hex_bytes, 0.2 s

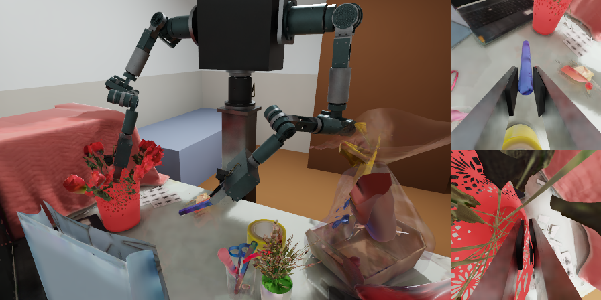R -394 427 870, -29 94 -16, -33 6 94, 5. L -31 398 685, -67 73 8, 3 -8 100, 16. Base. Head 0 58. Camera 569, 0 34 94, 100 0 0

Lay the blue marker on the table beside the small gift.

800800800800800800FFF76099A9C37709329A6D37800800800800800
